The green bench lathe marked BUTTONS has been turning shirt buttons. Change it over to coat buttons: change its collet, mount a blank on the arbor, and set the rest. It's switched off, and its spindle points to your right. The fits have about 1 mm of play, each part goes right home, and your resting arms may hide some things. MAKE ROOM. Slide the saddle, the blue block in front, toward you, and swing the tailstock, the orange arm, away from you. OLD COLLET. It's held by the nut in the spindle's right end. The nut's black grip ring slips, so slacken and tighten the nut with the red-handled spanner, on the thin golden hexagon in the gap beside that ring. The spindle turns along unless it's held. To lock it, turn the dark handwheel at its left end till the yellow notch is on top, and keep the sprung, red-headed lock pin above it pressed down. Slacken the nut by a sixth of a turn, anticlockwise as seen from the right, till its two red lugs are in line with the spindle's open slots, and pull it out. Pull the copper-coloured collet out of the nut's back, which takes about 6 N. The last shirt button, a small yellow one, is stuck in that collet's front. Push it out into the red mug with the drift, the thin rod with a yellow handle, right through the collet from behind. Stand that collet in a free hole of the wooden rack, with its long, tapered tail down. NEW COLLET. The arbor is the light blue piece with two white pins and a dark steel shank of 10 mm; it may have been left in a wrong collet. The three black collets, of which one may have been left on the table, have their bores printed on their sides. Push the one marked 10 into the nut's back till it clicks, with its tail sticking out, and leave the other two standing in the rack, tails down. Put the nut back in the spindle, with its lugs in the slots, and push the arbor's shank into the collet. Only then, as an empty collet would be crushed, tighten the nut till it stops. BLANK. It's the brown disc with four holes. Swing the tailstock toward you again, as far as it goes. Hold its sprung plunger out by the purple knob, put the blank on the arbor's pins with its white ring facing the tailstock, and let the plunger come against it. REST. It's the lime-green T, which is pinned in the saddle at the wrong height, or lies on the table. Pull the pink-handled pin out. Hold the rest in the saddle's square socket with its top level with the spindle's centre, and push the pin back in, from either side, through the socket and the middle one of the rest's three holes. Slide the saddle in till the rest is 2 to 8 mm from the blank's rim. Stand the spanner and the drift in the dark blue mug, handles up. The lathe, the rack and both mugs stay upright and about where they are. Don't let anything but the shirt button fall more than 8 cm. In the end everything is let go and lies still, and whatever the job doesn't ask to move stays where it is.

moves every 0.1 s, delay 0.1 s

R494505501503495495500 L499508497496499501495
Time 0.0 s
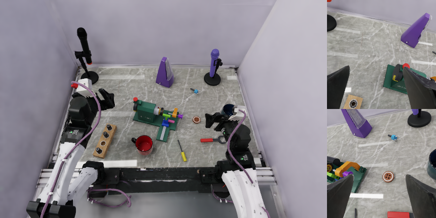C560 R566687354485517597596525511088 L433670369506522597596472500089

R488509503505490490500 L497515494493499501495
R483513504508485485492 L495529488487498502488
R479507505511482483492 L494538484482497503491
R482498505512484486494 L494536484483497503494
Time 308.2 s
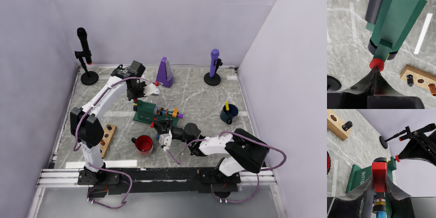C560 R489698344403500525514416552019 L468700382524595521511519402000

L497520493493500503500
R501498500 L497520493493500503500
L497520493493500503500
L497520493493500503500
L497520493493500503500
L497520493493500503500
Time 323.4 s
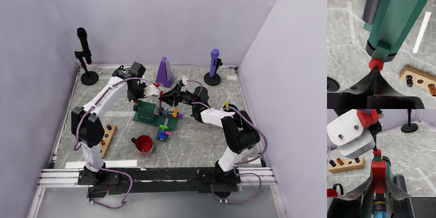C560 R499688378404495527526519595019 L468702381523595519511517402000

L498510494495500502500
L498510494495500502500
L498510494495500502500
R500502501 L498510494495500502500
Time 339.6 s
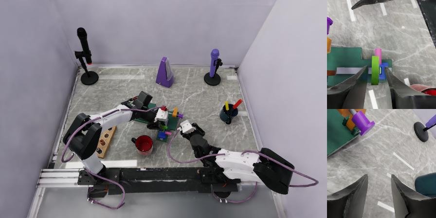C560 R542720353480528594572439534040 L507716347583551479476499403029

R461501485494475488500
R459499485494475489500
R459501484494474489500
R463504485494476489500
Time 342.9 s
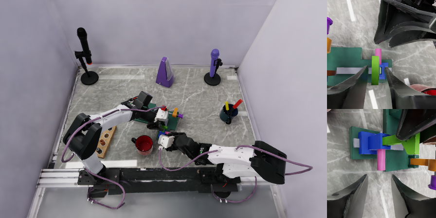C560 R514726340443555561518435574040 L507716347583551479476499403029

R490506511
R491503509
R492502508
R492502508
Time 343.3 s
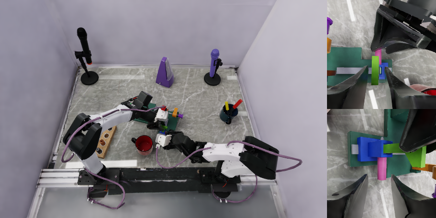C560 R512728343443555561517436575040 L507716347583551479476499403029

R493502508
R494503507
R496501505
R497500503
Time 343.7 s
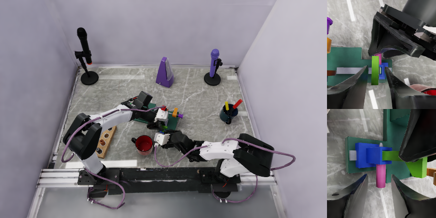C560 R510730345443555561518436574040 L507716347583551479476499403029

R499499502
R499500502
hold
hold
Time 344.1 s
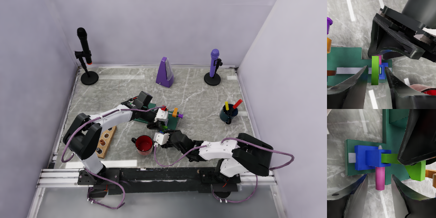C560 R509729345442554561518435574040 L507716347583551479476499403029

hold
hold
hold
hold
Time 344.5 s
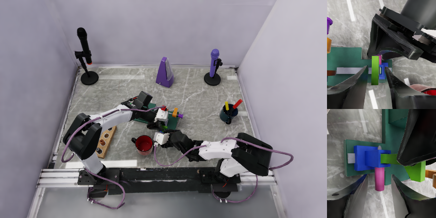C560 R509729346442554561518435574040 L507716347583551479476499403029

hold
R501500500500500500460 L500500500500500500470
R501500500500500500460 L500500500500500500470
R501500500500500500475 L500499500500500500482
R501501500500500500488 L500500501500500500489
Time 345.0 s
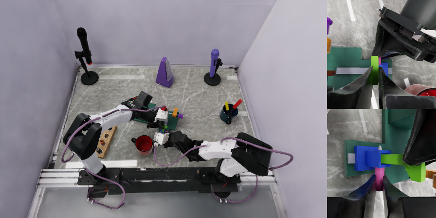C560 R509729346442554561518435574013 L507716347583551479476499403011

R501501500500500500488 L500499501500500500489
R501500500500500500488 L500500500500500500489
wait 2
R504501499
R507500498
R511500497
R514501496
R513501496
R512501496
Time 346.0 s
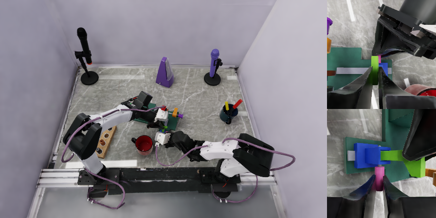C560 R511729345442554561518436574013 L507716347583551479476499403011

R512501496
R511501496
R513501496
R513501496
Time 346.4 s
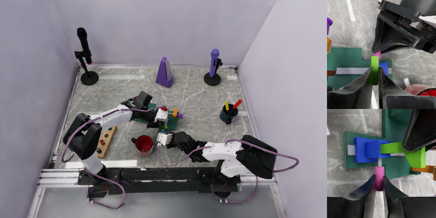C560 R513729345441554561518436574014 L507716347583551479476499403011

R512501496
R510501497
R507501497
R506501498
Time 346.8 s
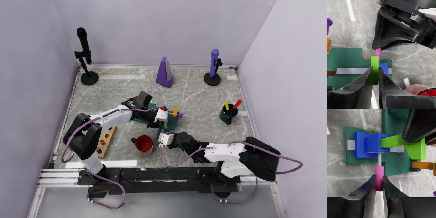C560 R514729344441554561518436574014 L507716347584551479476499403011

R505501498
R505501498
R505501498
R504501498
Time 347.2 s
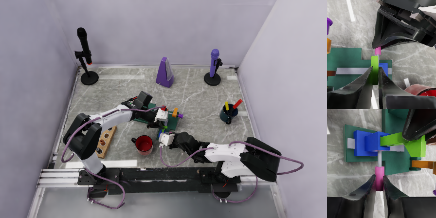C560 R515729344442554561518436574014 L507716347584551479476499403011

R502501499
hold
hold
hold
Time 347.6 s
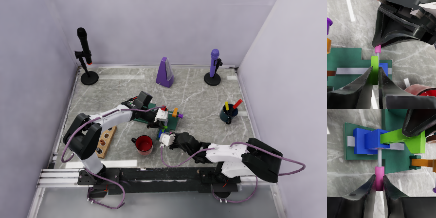C560 R516729344442554561518436574014 L507716347584551479476499403011

L500502500
L500504500
L499506500
L499508499
L499510499500501501490
L498511499
L499510499
L499510499
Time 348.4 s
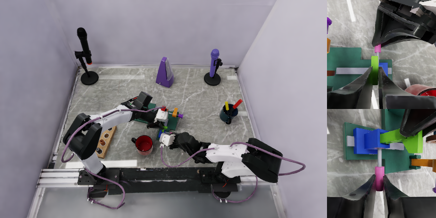C560 R516729344442554561519435574014 L507716347584551479476499403011

L499509499
L499509499
L499509499
L499509499
L499509499
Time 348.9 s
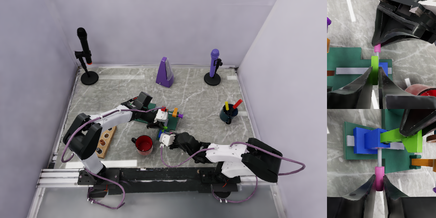C560 R516729344442554561518435574014 L507716347583551479476499403011

L499507499
L499505499
L499504499
L499504499
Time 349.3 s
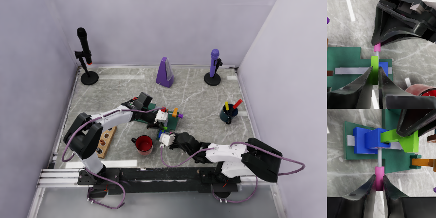C560 R516729344442554561518436574013 L507718347583551479475499403011

L499503499
L499503499
L499503499
L499503499
L499503499
L499502499
L499502500
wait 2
R497500501
R494500501
R491500502
R489499502
R500500500500500500490 L499498498
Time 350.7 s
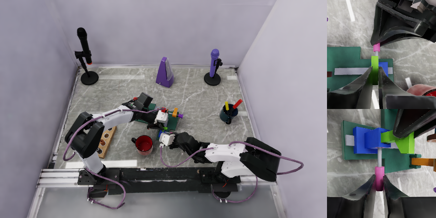C560 R516730345444554562519435574013 L507719347583551478475500403011

R500500500500500500490 L499497498
L499497498
L499497499
R499498498 L499497499
R500498498 L499497499
R500497498500498501490 L499496499
R500496497 L500495500
R500496497 L500495500
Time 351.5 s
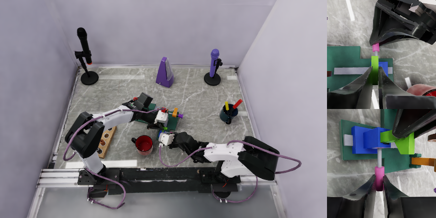C560 R516730345444554563519435573013 L507719347583551478475499403011

R500497496500498502490 L500495500
R500497497 L500495500
R499497498 L500495500
R499497498 L500495500
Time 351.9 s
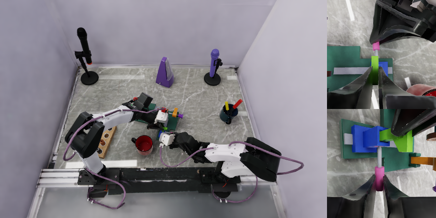C560 R517730345444554563519435573013 L507719347583551478475499403011

R498498499 L500495501
R498498499 L501495501
R498498499 L501495502
R498497500 L502495502
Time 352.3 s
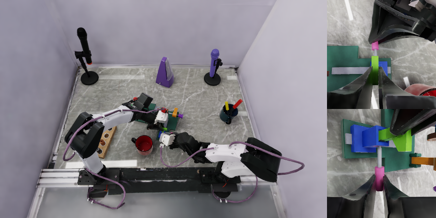C560 R517730344444554562518435574013 L507719346582552477475498403011

R498497500 L502495503
R499498501 L502495503
R499498501 L502495504
R499498501 L502496504
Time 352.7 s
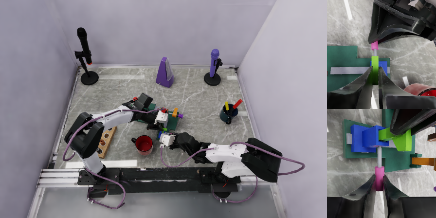C560 R517730344443554562518435574013 L507719346582552477475497403011

R499498501 L502496503
R499498501 L502497503
R499498501 L502497503
R499498501 L502498503
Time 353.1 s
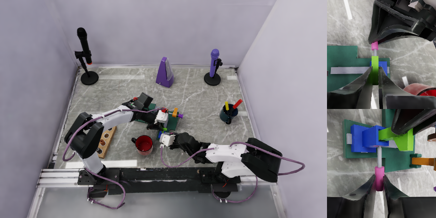C560 R517730344443554562518435574013 L507719346582552477475497403011

R498498501 L502499503
R499498501 L502500502
R498498500 L502500502
R498498500 L502500502
R498498501 L502500502
R499498501 L502500502
R499498501 L502500502
R499498500 L502500502
R499498501 L502500502
R499498501 L502500502
R499498500 L501500502
R498498498 L501500502
R498498498 L501500502
R499498498 L501500502
R499498497 L501500502
R499498496 L501500502
R499499496
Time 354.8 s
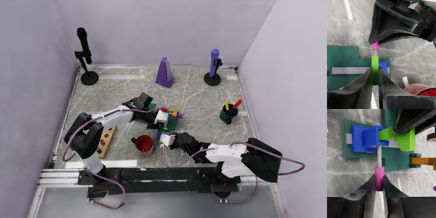C560 R517729344443554562518435573013 L507718346582552477475497403011

R498499496
R499501496
R499502496
R498502496
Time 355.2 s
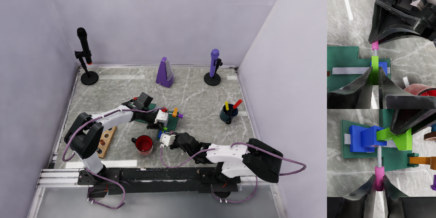C560 R517729344443553563519434572013 L507718346583552478475497403011

R499503496
R499503496
R499503497
R499503497
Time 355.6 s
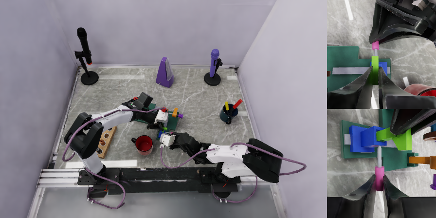C560 R517728344443552564520434572013 L507718346583552478475497403011

R499503497
R499502497
R499502497
R499502498
R499502498
R499502498
R499502498
R499502498
R499502499
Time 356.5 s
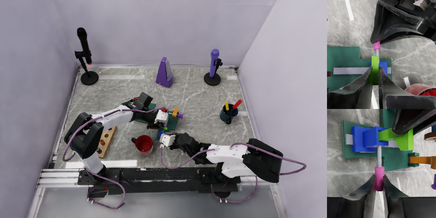C560 R517729344443553563519434573013 L507718347583552478475498403011

R499501499
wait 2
R500501500
R500502500
hold
R500502501
R500502501
R500503501
R500502502
R501502502
R501502502
R501502502
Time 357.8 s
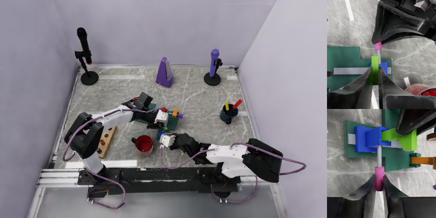C560 R517729343443553562519435573013 L507718347583552478475498403011

R501501502
R501500503
R501499504
R501499504
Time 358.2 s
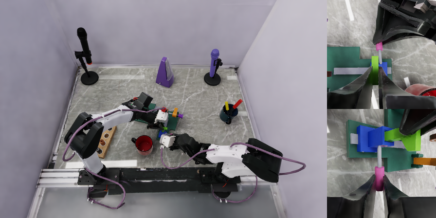C560 R516730343442554561518435574013 L507718347583551478475498403011

R501498503
R501498503
R501497502
R501497502
R503497501500502499490
R505498500499503498490
R507497501499505496490
R508496501499507493490
R507496502499507493490
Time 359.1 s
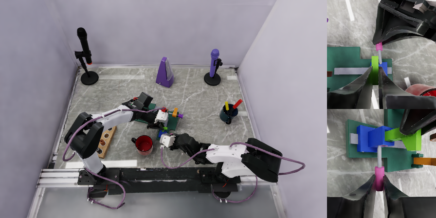C560 R516730343442554561518436574013 L507718347583551478475499403011

R507497502499507493490
R506498503499506495490
R505498503499506496490
R504498503500506496490
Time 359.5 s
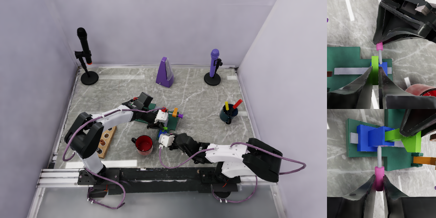C560 R516730343445556561517436575013 L507718347583551478475499403011

R503498504500505496490
R503498504500505497490
R503498504500505497490
R503497503500505497490
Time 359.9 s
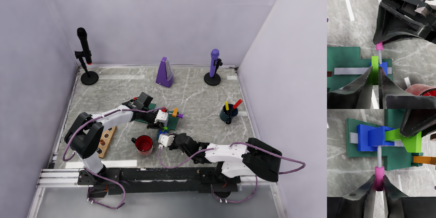C560 R516730343446557562517435574013 L507718347583551478475499403011

R503497503500505497490
R503497503500505497490
R503498503500504498490
R503499503500503499490
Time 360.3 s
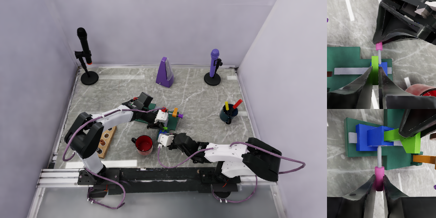C560 R517729343448558563518435574013 L507718347583551478475499403011

R502500502
R502500501
R502501500
R502501500
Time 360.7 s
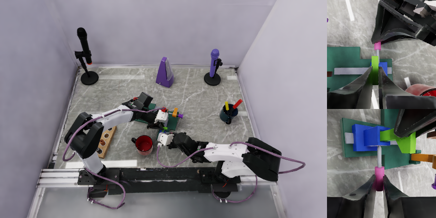C560 R517729344449558564519435574013 L507718347583551478475499403011

R502501500
R502501500
R502501499
R502501499
R502501500
R502501499
R501501499
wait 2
R501501500
R501501501
R500502501500501499490
R500502501
R499502501
R500502502
R500502502
R500502502
R500502502
R499502502
hold
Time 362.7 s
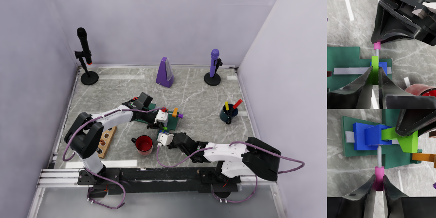C560 R517730344450559564518435574013 L507718347583552478475498403011

R499499501
R499498501
R499498501
R499498501
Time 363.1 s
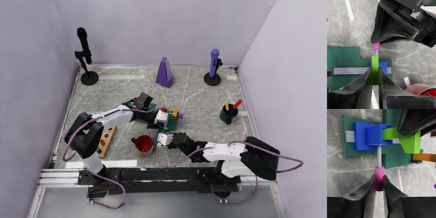C560 R517730344451559564518435574013 L507718347583552478475498403011

R499498500
R499498500
R499498500
R499498501
R499498501
R499498500
hold
R498498500
R498497501
R497497502
R497498502
R498500501
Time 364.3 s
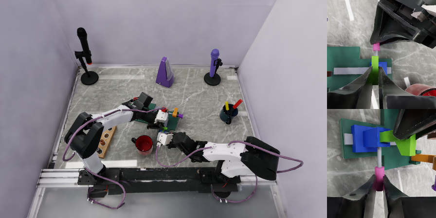C560 R516729344450558564519435574013 L507718347583552478475498403012

R497499501
R496499501
R496499502
R496500502
R496499502
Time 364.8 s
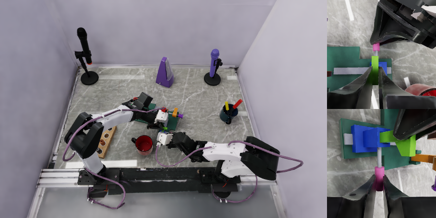C560 R516729344451559564519435574013 L507718347583552478475498403012

R496499501
R496499501
R497499501
R497499501
R498499501
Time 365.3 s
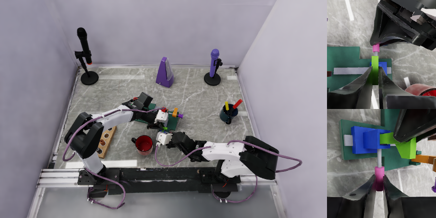C560 R516729345451559564518435574013 L507718347583552478475498403012

R498499501
hold
hold
hold
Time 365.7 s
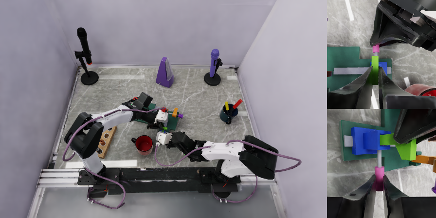C560 R516729345451559564518435574013 L507718347583552478475498403012

hold
R498499501
R496499501
R495499501
R494499501
R494499501
R495499501
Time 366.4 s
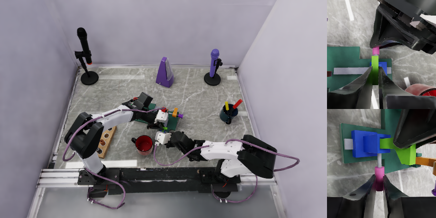C560 R514729345451559564518436574013 L507718347583552478475498403012

R495499501
R495499501
R495499501
R495499501
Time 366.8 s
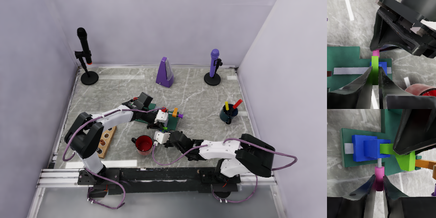C560 R513729345451559563518436574013 L507718347583552478475498403012

R495499501
R495499500
R496499500
R498499500
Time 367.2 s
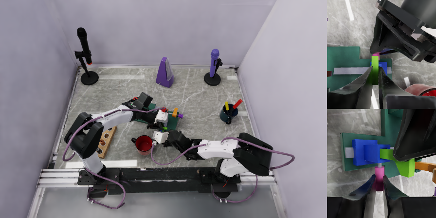C560 R511729346451559564518436574013 L507718347583552478475498403012

hold
hold
hold
L500500499
L499501498
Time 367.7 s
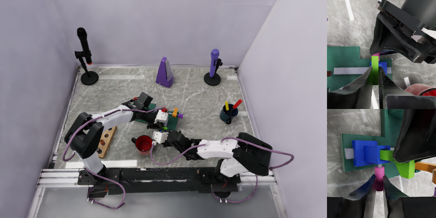C560 R511729346451559564518436574013 L507718347583552478475498403012

L499501499500500501524
L499501499500500501524
L499501499500500501522
hold
